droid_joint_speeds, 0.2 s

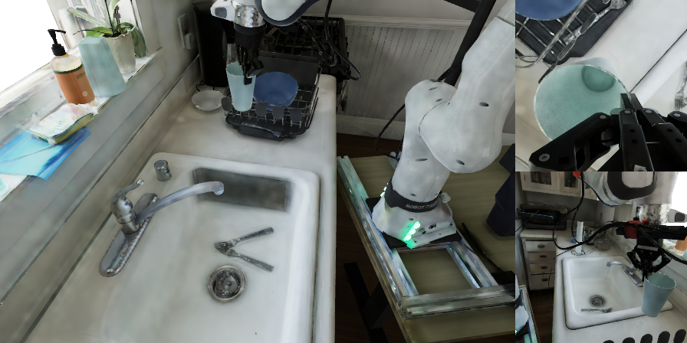R joints -7 -17 -26 -132 -17 123 -42, 391 -306 269, 3 -17 -98, -34 93 -17, 3. Camera 459 479 660, -9 -72 -69, -99 12 0

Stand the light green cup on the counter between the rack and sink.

[0.01, 0.17, -0.01, -0.18, 0.07, 0.35, -0.02, 1.00]
